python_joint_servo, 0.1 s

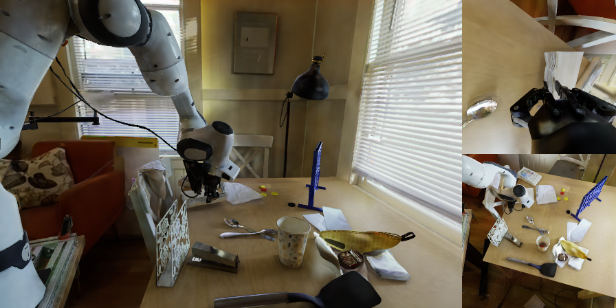R joints 1 31 25 -123 39 158 -15, 525 306 53, 1 48 -88, -2 88 48, 26. Camera 271 -513 428, 39 90 -22, 92 -39 2
arm.servo_j([0.016, 0.547, 0.428, -2.145, 0.680, 2.756, -0.262])
arm.gripper.move(0.026)

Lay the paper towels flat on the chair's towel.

arm.servo_j([-0.001, 0.584, 0.446, -2.125, 0.707, 2.760, -0.279])
arm.gripper.move(0.042)
